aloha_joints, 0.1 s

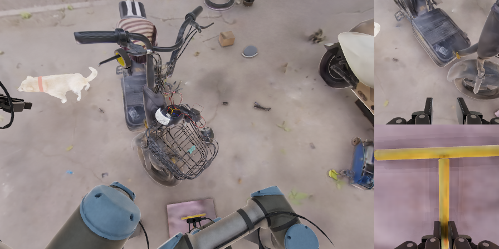R joints 26 -177 -125 32 89 107, -18 -33 71, 3 0 -100, 16 -99 1, 12. L joints -31 -71 -91 -103 65 80, 394 560 942, 42 -17 -89, -37 -93 0, 32. Camera 77 21 1467, 43 1 -90, 2 -100 0
[-0.533, -1.243, -1.582, -1.800, 1.133, 1.393, 0.36, 0.458, -3.087, -2.176, 0.558, 1.558, 1.867, 0.14]

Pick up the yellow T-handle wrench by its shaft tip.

[-0.533, -1.243, -1.582, -1.800, 1.133, 1.393, 0.36, 0.459, -3.127, -2.139, 0.559, 1.558, 1.868, 0.00]
